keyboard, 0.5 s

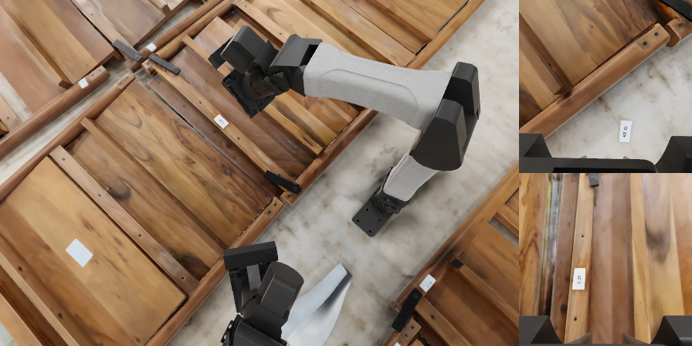R -21 612 347, -39 85 36, 68 0 73, 33. L -10 657 -66, -10 89 44, 99 2 17, 41. Camera 753, 0 96 28, 100 1 0

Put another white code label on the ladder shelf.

R> f1 L> d10 f33 w2 k1 e2 x1
